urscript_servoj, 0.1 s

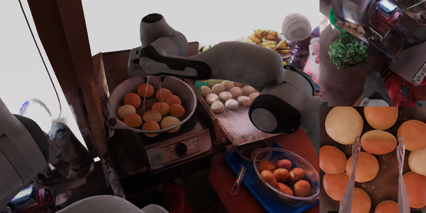R joints 34 45 0 -58 -6 107 -89, 653 122 304, 13 -3 -99, 17 98 -1, 58. L joints 32 -59 15 -153 13 95 35, 154 512 408, 0 -1 -100, 75 -66 0, 78. Camera -242 279 983, 72 -15 -67, -20 -98 0
servoj([0.6020, 0.7823, 0.0023, -1.0044, -0.1079, 1.8759, -1.5524]) # right
rq_move(66) # right
servoj([0.5563, -1.0315, 0.2633, -2.6758, 0.2235, 1.6532, 0.6050]) # left
rq_move(0) # left

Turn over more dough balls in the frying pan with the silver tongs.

servoj([0.6048, 0.7744, 0.0003, -1.0250, -0.1114, 1.8949, -1.5462]) # right
rq_move(68) # right
